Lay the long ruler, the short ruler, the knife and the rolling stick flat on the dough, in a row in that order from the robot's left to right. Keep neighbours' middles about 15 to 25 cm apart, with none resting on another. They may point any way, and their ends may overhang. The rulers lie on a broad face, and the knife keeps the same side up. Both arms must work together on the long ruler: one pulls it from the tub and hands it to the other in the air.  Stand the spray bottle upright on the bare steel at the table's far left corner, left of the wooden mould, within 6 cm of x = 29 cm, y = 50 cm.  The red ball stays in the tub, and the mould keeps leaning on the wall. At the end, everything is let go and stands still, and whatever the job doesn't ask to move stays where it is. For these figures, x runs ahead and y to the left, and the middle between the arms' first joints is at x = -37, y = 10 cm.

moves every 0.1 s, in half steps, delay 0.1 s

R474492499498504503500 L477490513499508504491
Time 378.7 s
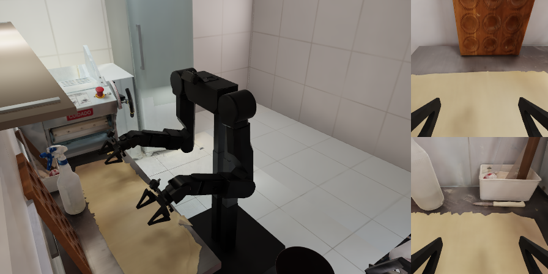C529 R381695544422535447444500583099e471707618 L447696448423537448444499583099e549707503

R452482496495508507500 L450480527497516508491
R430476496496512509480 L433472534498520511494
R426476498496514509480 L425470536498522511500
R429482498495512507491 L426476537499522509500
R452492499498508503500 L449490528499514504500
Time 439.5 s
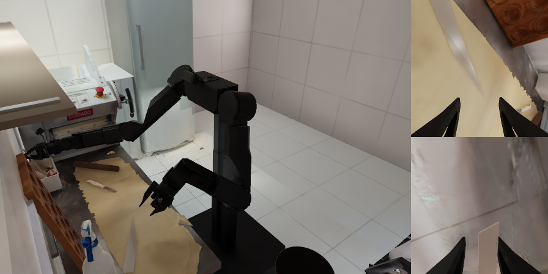C529 R298683531411508455461540583039e412675581 L448696455433572484426437525049e540697473

R508504481518492505500e495498511
R494498515486508495500e505502489
R508504481519492508500e495498511
R493500517486508495500e505502489
R507506486518492505500e494498513
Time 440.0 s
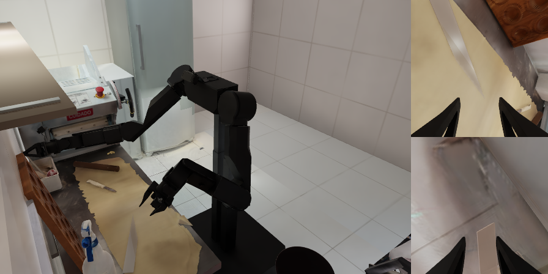C529 R297682531411507455461540583039e413675580 L448696455433572484426437525049e540697473

R494500515489506495500e506502487
R508504481518492505500e495498511
R493498517485508494500e505502489
R509502480522490507500e495498511
R491500520486508493500e505502489
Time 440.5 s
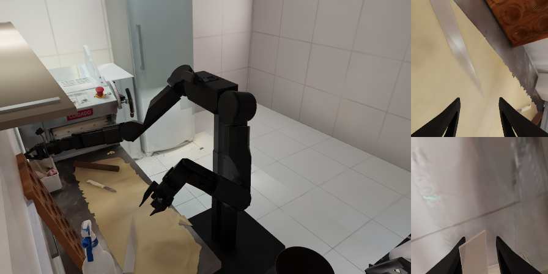C529 R298683531411508455461540583039e412674581 L448696455433572484426437525049e540697473

R507502483519492508500e494496513
R494500515485508494500e506502487
R509508480518490505500e496498509
R492500519485508494500e505502489
R507506483520492506500e494496513
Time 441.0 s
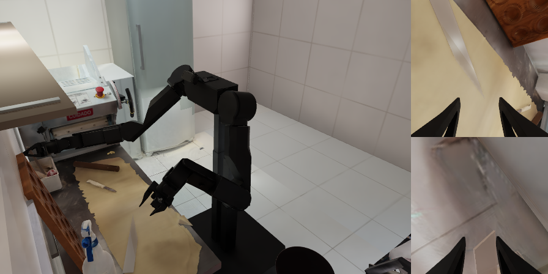C529 R297682531411507455461541583039e413675580 L448696455433572484426437525049e540697473

R495500511487508494500e506502487
R509504480518492505500e495498511
R495498514486506495500e506502487
R507504483520492506500e495498511
R491500520486510495500
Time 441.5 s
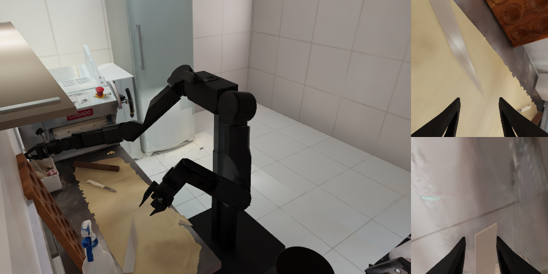C529 R298683531411508455461540583039e412674581 L448696455433572484426437525049e540697473

R508504481520490506500
R500506507
R498504511
R498504506
R499502504
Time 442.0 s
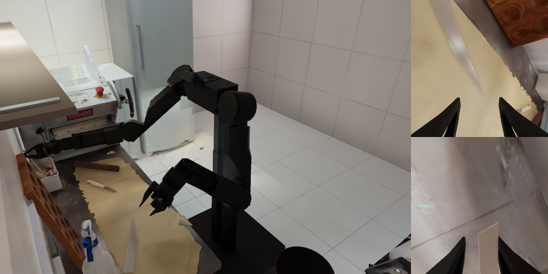C529 R298682530412508454460540583039e412674582 L448696455433572484426437525049e540697473

R501504503
R499502504
hold
R499498502
R500498500
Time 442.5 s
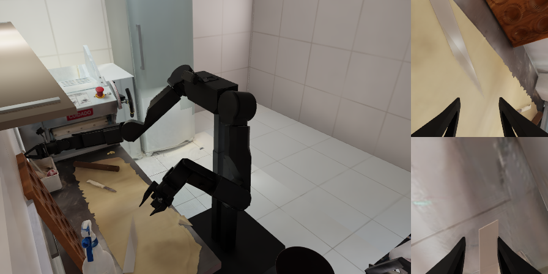C529 R298683530412508454461539583039e412674582 L448696455433572484426437525049e540697473

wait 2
R496500502
R494502505503500499500
R492504509504500498495
R492508504504500498495
R491506499504500498495
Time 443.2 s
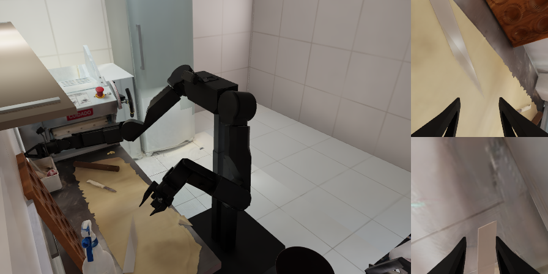C529 R297683532411509455461538584036e411674583 L448696455433572484426437525049e540697473

R490500493503500499495
R493494493502498501495
R495496494501498498495
R496500495501500498495
R497496493500500500495
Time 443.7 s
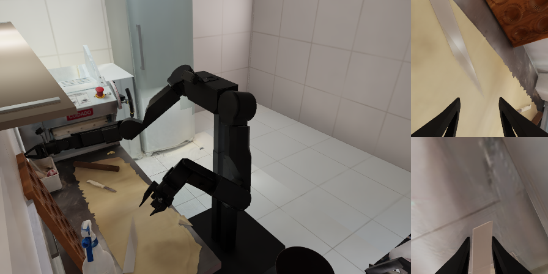C529 R296685533411510455462538584026e410672584 L448696455433572484426437525049e540697473

R497494493500498500495
R497494493500498500495
R496496495500500500495
R498494496500500500495
R503488492500500500495
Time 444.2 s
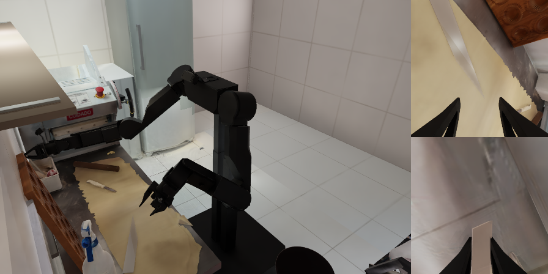C529 R296685532411510455462538584022e409672584 L448696455433572484426437525049e540697473

R507480490499500502509
R505470489500500507500
R502464494500500510500
R502468489503498509500
R500460486505496511500
